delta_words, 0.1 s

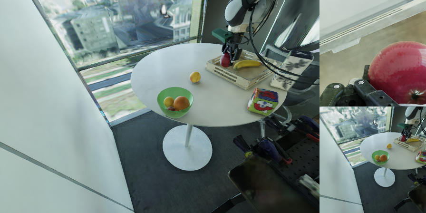R 370 384 711, 1 100 -1, -14 1 99, 72. Camera 448, -6 71 70, 100 8 0

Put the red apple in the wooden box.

R left 1 down 17 away 12 tipaway 1 tipleft 1 close 40
